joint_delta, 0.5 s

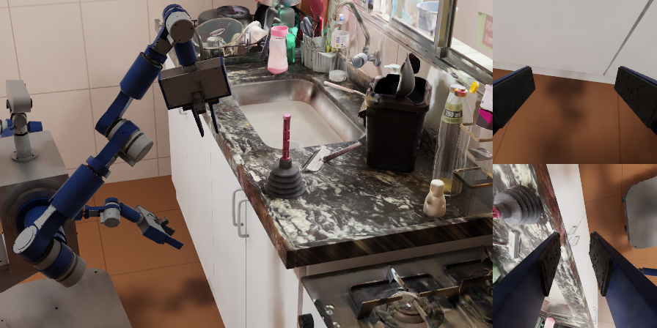R joints 38 101 139 -25 -52 130 102, 474 -268 169, 26 6 -96, -91 35 -23, 29. L joints -77 -90 103 -98 20 41 -22, 567 390 -583, 73 2 -68, 2 -100 -2, 86. Torso joints 157. Base. Camera -68 -1748 903, 35 81 -47, 92 -40 0

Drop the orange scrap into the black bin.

R500500500500500500500499 B523509528
